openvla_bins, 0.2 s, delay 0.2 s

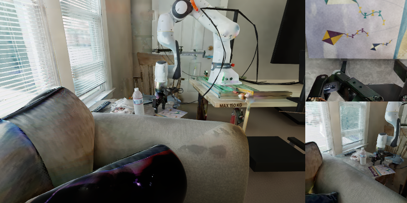R 51 68 1154, -2 95 32, -60 25 -76, 88. Camera 469, 0 -94 -34

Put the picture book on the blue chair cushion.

147 130 113 160 101 112 224
